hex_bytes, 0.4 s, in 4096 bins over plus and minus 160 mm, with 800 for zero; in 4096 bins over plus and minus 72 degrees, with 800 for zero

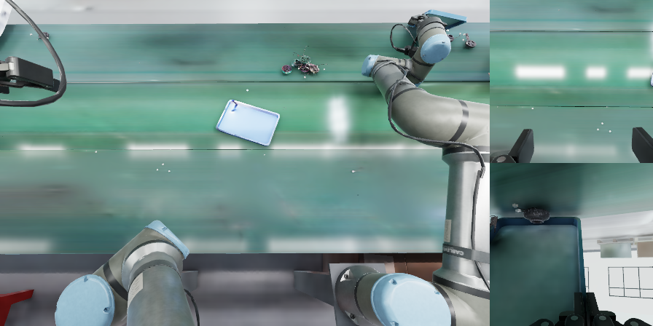R 718 624 911, 32 28 90, -94 0 34, 6. L -380 332 294, -1 89 46, 100 -1 3, 88. Camera 749, 0 92 40, 100 0 0

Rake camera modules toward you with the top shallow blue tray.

8B6A6459097D80186FFFF800800800800800800000
